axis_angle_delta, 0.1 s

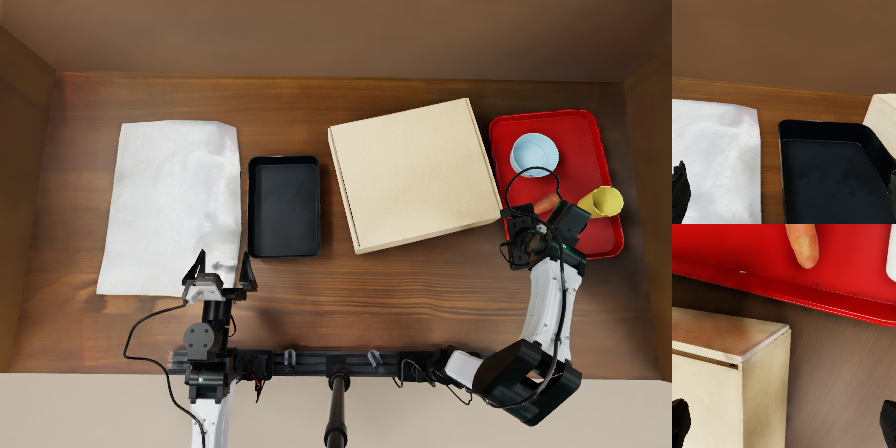R 317 -407 117, 38 -2 -93, -90 -26 -36, 92. L 243 242 184, 100 -4 -8, -3 -99 12, 95. Camera 154 0 1056, 18 0 -98, 1 -100 0

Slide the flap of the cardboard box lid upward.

right position: 0.1 5.0 0.8; rotation: 0.54 -0.84 0.05 9.1; gripper: 9.5
left position: 0.0 0.0 0.0; rotation: -0.07 -1.00 -0.07 0.1
